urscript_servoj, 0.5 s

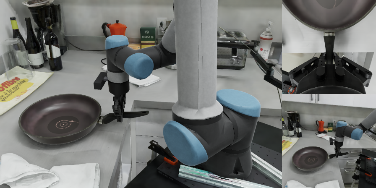R joints -198 -81 137 -147 -90 -47, 407 8 70, 0 -1 -100, 49 -87 0, 25. Camera -146 604 613, 53 -69 -49, -79 -61 0
servoj([-3.4551, -1.4055, 2.3952, -2.5581, -1.5740, -0.8277])
rq_move(181)

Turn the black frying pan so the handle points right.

servoj([-3.5099, -1.3634, 2.3289, -2.5319, -1.5757, -1.0503])
rq_move(255)
